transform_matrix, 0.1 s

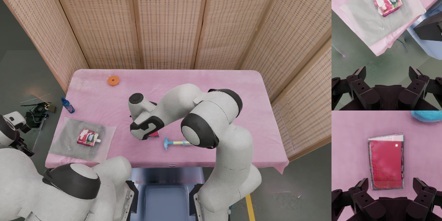R 351 140 57, -1 -2 -100, -99 -11 2, 85. L 132 616 291, 0 0 -100, -65 -76 0, 85. Camera -147 2 1131, 51 1 -86, 4 -100 2
right matrix: 0.113 -0.993 -0.014 0.351 -0.993 -0.113 -0.019 0.140 0.018 0.016 -1.000 0.057; gripper: 0.085
left matrix: 0.764 -0.646 -0.002 0.132 -0.646 -0.764 0.002 0.616 -0.002 0.000 -1.000 0.291; gripper: 0.085

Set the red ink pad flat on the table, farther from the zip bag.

right matrix: 0.131 -0.991 -0.001 0.357 -0.991 -0.131 0.002 0.129 -0.002 0.001 -1.000 0.058
left matrix: 0.763 -0.646 -0.002 0.132 -0.646 -0.763 0.002 0.616 -0.003 0.000 -1.000 0.291
